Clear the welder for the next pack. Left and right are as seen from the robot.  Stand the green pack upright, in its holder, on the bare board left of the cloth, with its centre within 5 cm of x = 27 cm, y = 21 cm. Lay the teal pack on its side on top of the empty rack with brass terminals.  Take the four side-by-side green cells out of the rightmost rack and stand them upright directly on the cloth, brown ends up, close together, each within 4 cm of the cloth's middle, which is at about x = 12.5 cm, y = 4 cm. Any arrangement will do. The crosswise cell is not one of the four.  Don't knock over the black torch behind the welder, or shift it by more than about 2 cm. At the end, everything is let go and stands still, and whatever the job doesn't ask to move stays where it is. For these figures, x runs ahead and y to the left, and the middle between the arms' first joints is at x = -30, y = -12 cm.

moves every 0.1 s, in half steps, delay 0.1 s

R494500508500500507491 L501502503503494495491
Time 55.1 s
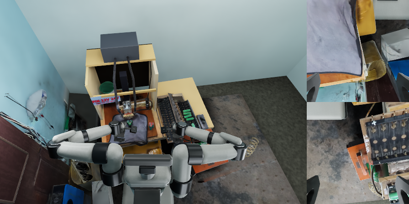C556 R543786375501600499501501600089e597698322 L451785375500600499500499400089e396697322

R491504513500500514491 L503502507507490490491
R485508529499502526495 L504504508511482481495
R481514531498504535500 L505506511514476473500
R477512540499504540500e504504498 L500510510515472471500e493478471
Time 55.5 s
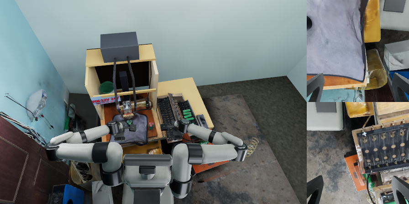C556 R539785382484599501501499600080e597699321 L452785378513599508513507401080e394696319

R476514539498502542500e502510504 L499512509516472470500e498474472
R474510545501502542500 L495504521517470471500
R465504551501502544500 L493504524519468472500
R467514541498502545500 L498512513516468470500
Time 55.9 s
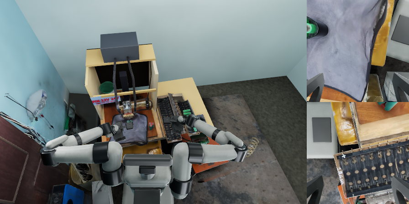C556 R534786393452588503502498600080e598704323 L453787381533590527538514408080e393693313

R469514542498502545500 L497512512516470470500
R466512542498502545500 L495510514516470470500
R465512544498502545500 L495510514515468471500
R465512537498500542500 L498512511515468471500
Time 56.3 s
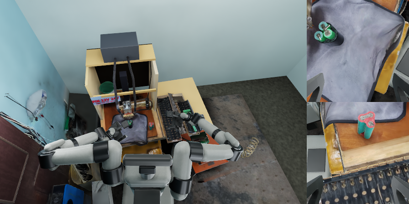C556 R529787403430572505504498600080e597713326 L454787385543578545557515419080e392694311

R470510530499500538500 L499512512516470470500
R475508519498500528500 L498514511516470470500
R482506512498500521500 L497514512516470470500
R488502507498498513500 L500512510513472470500e503532514
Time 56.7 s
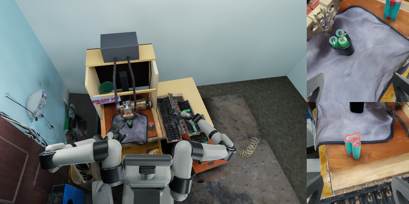C556 R524789409417556504505499600080e594723329 L453789388546560565578508437080e392700311

R494502505499500509500 L504512508512474472500e504536515
R494500501 L504500515512482479500
R497500498 L505494518510486485500
L500502510506490492500
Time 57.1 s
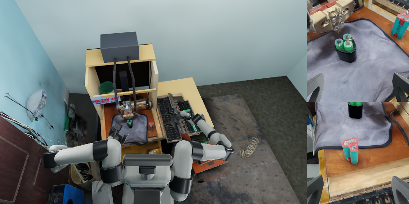C556 R524789410416555505505499600080e594725330 L453790389545549575585501448080e392704312

L501504503503494495500
L499500504
L499500504
L499500504
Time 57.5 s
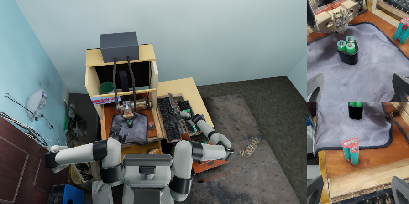C556 R524789409416554505505499600080e594725330 L453791389544548576586500449080e392706313

L501498506
L499498504
hold
hold
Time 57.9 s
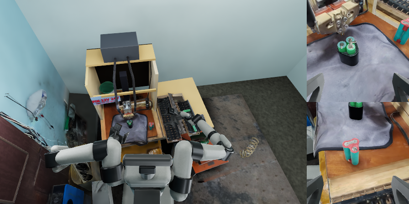C556 R524789409416554505505499600078e593725329 L453790390544546577587500450080e392709313

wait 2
R488516492501502496491 L503506502506498495500
R477532484500504493491 L504514505513496492500
R469540479498504492495 L507532505520492489500
R466542479497504493500 L509538508527488485500
R473526489 L510548492521480487500
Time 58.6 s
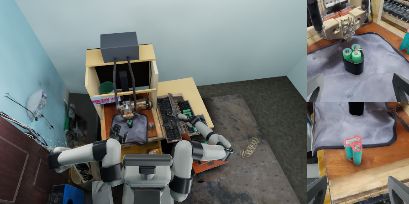C556 R520795407418557507508499600070e593727329 L453792395543531585589502454080e392719311

R483512493 L512546475508484491500e506656371
R489510498 L508556464509476494500e536670348
R492510497 L509566465505476496500e558658358
R493508495 L511566473502476494500e574640381
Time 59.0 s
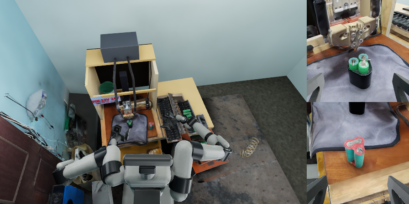C556 R517796407418557507508499600070e592728330 L454799396531521593595502468080e396743297

R498508496 L514550483496488492500
R498508496 L513516509
R498508496 L505498513e518522488
R499508494 L507500505e515516486
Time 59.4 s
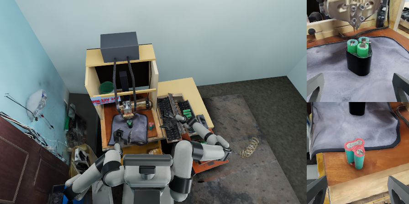C556 R517796407418557507508499600070e592728330 L454803397528521594596500471080e402755287

R498504496 L508504496
L512500496
L511500498
L509498497
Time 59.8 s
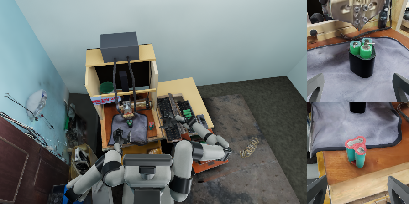C556 R517797406418557507508499600070e592728330 L454803397528521594596500471080e404756286

L507498497
L504500498
hold
hold
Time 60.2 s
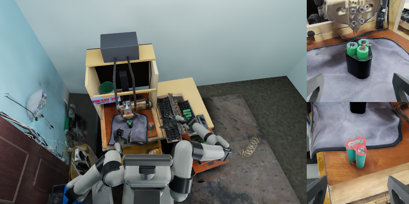C556 R516797406419558507508499600068e591730331 L456804396529522593595499470077e406758286

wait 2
R484512502500500500490 L505512513497500501487
R468524500500500500490 L511522527496500502487
R447538500499500502495 L512526547496500502494e550550505
R444548501 L513524559496498502500e559556509
R443544502 L511514558
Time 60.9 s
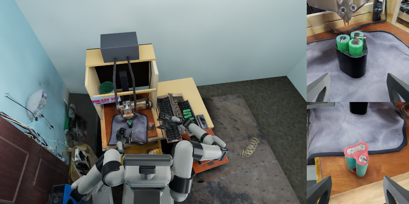C556 R508803406419558507508499600060e588734332 L458810402530527592595500469067e410763288

R444538503 L512504557
R456530504 L511496548
R466526504 L506498541e540528513
R479520503 L506498531e540526501
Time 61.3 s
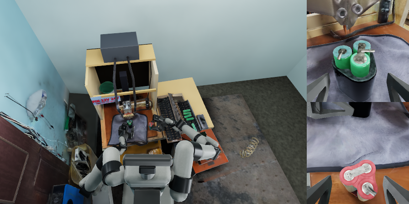C556 R499810407418557507508499600060e582741335 L462811412530526592595500469067e417769292

R486514503 L499498523
R494508501498500499460 L496502509500498500460
R501506503498500499460 L494500505499500502460
R503504502500500500460 L495496504500500500460
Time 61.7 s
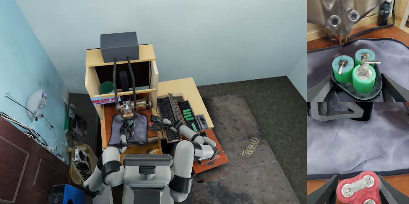C556 R496811407418557507508499600035e580742336 L462812413529526592595499470045e421772292

R505504503501500498466 L495496504500500500460
R506504502500500500466 L495498504500498500460
R506504502498500499466 L495498504500498500460e507504497
R506504502 L493498503
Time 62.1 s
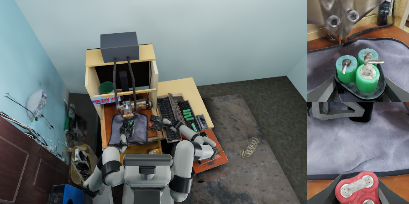C556 R496811407418557507507499600035e580742336 L462812414529527592595500470045e422772292

R505504503 L495496504
R505502503 L502496501
R506504502 L502496501
R504504501
R503502502
R503502502
R504504501
R504504501
R506480502 L493492486
R507458500 L485484468
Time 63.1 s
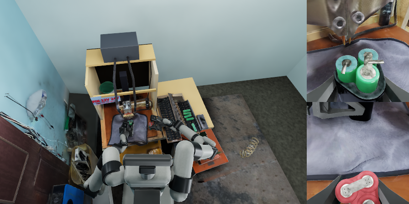C556 R496811407419558506508500600035e581740336 L461810414529526592595500470045e421771290

R518434498502498487490 L444484464499486502490
R521414502505496479490 L409492467494474501490e503496442
R527432506509494470490 L387490491493464500490e524510458
R535468505508492460490 L390488512492460497490
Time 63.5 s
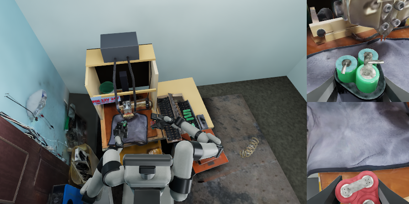C556 R503800406432573505506498600035e585730337 L442807409511530595599501489045e422772285

R535490495506492456490 L397488544495460497490
R529486493505490457490 L399482569498460499490e551534557
R528478498507490458490 L419486595498464499490e566538588
R529476503507490458490 L436494604498468499490
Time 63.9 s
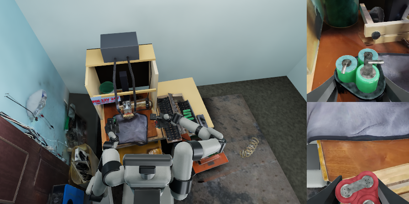C556 R512801405456590505501495600035e585721340 L425805420488532594599501512045e429775292

R521480497505488460490 L456498608501478498490
R521482497507490458490 L471500606503488499490e545500611
R524480497505490457490 L483504582503494499490e548498586
R521480497504488459490 L492504562
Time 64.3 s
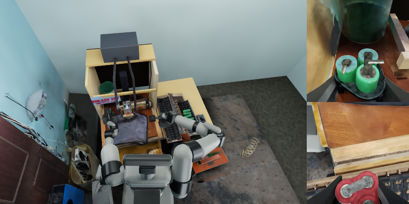C556 R520800403486599505494494600035e581713345 L418808439478533592597501523045e437777310

R523480501507490458490 L493502539
R528484502505492457490 L489498527
R529484500505490457490 L495498514e524502514
R527482504505490457490 L497496508e530504509
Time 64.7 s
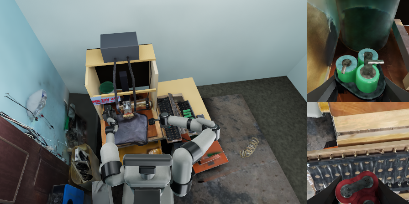C556 R527799402518598507486495599035e573707350 L416809445478532592597501523045e440776317

R526484501505492457490
R525484502506490456490 L507500500
R523492501505490460490
R525498502505492465490
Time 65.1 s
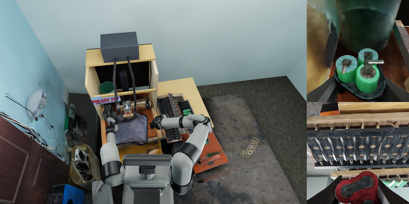C556 R535798401547588511480498598035e563702355 L416809445478532592597500523045e444777318

R521514502503496478490 Le522504503
R514530500502496489490 Le524504504
R509528501
R506524495
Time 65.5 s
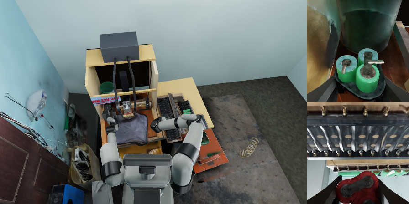C556 R540802402557581514478499598035e558704357 L416808445477532592597501524045e446777318

R499510497
R496502499
R496500499
R496498499
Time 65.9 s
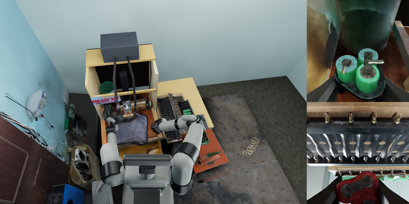C556 R540803401556581513478499598035e558705357 L416809445478532592597500523045e446777318

R496500499
R496500499
R497500501
hold
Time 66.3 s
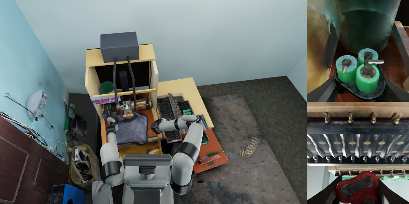C556 R540803402556581514478499598035e557707357 L416808445478532592597500523045e446777319

hold
R493518503497500501490 L498508503
R489538505 L498514506
R489550502499502502490 L497516508
R489550498 L499512509
R492534502 L498504506500500500522
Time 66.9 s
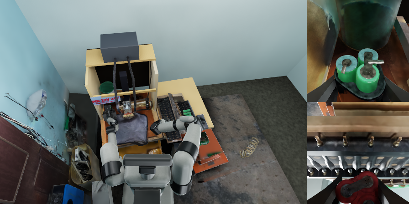C556 R539811402557581513478500598035e556711358 L416812446478533592597500524045e447777320

R496522502 L501496506500500500522
R495510504500500500518 L499494504500500500519e514500505
R497502505500500500518 Le514500505
R496500502499502502517 L503506499
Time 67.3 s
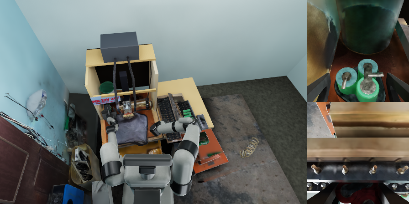C556 R538814402557581513478499597050e555715358 L415810447477532592597501524065e447776321

L504508498
L501506498
L503504499
hold
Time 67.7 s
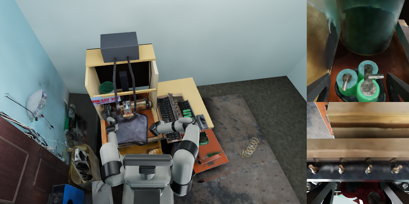C556 R538814402556582513478499598052e554714358 L415810447477532592597501524065e448777320

hold
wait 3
R498478499 L505492479
R496456499 L509482458
R505422511501498503476 L516472434
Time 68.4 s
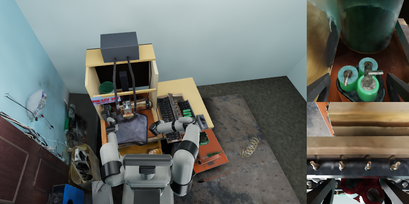C556 R537810402556582513478500598052e556711357 L416808443478532592597500524065e449778316

R518402520500498507476 L515474414
R564422548498498518487 L512472401
R600452573494496527500 L511472399
R633474574492500529500 L509480419e521506423
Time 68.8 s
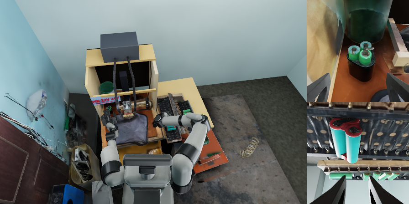C556 R544795412543590513473500596026e566699353 L419800426478532592597500523065e451781300

R637484569492500529500 L504486440e521502444
R616494564492498529500 L503494463
R603504555492498526500 L497488479
R564530527494500515500 L498494489
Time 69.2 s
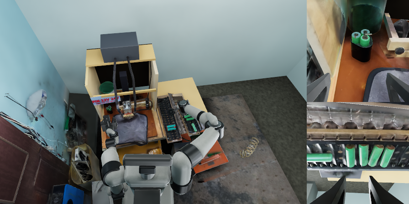C556 R569791427523597508471499596026e577698347 L421799417478533592597500523065e453782290

R533548505497500505500 L498492496
R502548494
R493530500
R497510505
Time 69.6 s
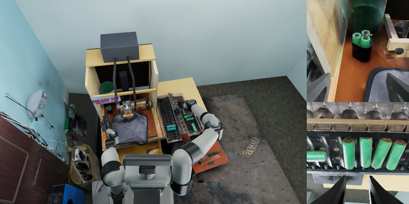C556 R573800427520598505472501596026e577703348 L421798417478533592597500524065e453782290

R499502504
hold
hold
hold
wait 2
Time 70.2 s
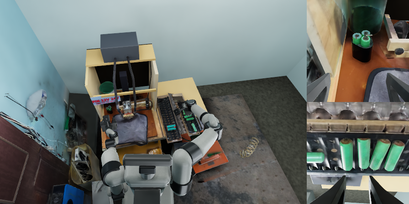C556 R573799428521598506472500596026e577704348 L420798417478533592597500523065e453782290

hold
R503518492500502500500
R506536485
R511558473500506500500
R514570469498506499500
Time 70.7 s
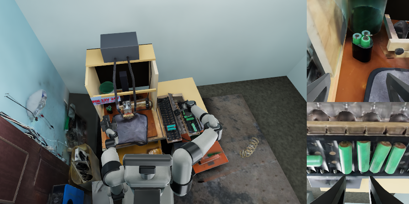C556 R574806426520598508473498596026e577707348 L420798417478533592597500523065e453782290

R513562477
R514550490
R508532498
R502522501
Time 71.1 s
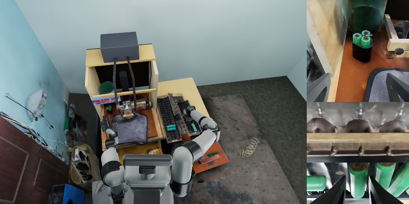C556 R576815424521597506474500597026e576712348 L420798417478533592597500523065e453782290

R497510501499500502474
R500504500499500502474
R500502500499500502483
R501502498500502500483
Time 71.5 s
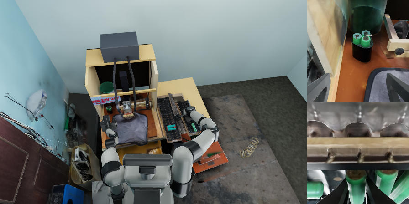C556 R576816424521598506474499597018e576713349 L420798417478533592597500523065e453782290

R501502498500502500483
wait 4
R504480501
R509458501
R486428495502504508490
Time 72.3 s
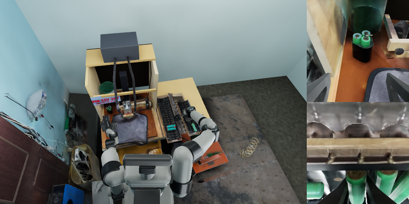C556 R575814423520598506474500597018e577710347 L420798417478533592597500523065e453782290

R466404494504508515490
R432422485506514526490
R414450477507518536490
R403466472507518539490
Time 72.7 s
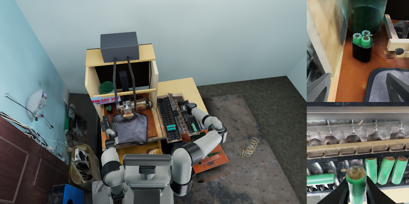C556 R559799419498600509486491599018e583702342 L420798417478533592597500523065e453782290

R403468472507520539490
R400466476509520540490
R400472476509520540490
R402480477506520541490
